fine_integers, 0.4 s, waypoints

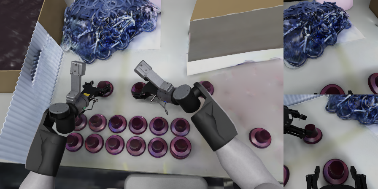R 509 98 70, 46 64 -62, 81 -59 -1, 69. L 519 271 67, 75 -20 -63, -24 -97 1, 69. Camera 124 -2 860, 40 11 -91, 4 -99 -10
50919,9816,7028,-22433,-11334,-10811,6943,51922,27092,6739,27170,-3280,12848,6938

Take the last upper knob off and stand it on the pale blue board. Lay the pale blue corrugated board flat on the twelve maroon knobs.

41184,390,11134,-20649,-13463,-9992,7012,48473,34446,17560,27487,-1898,12542,7032
